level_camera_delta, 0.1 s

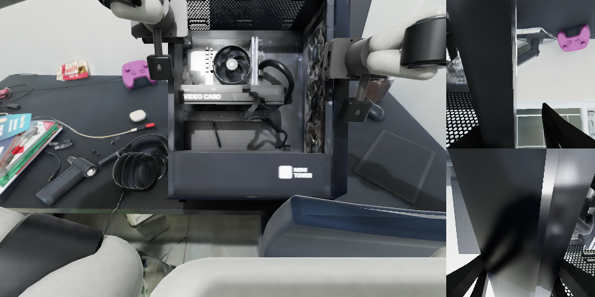R 235 213 449, -1 55 84, -100 -1 0, 53. L -119 177 518, -2 64 77, -100 -1 -2, 35. Base. Camera 534, 0 72 70, 100 0 0

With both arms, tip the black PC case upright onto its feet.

R497503498500499500458 L500496508498500500499 B500500500
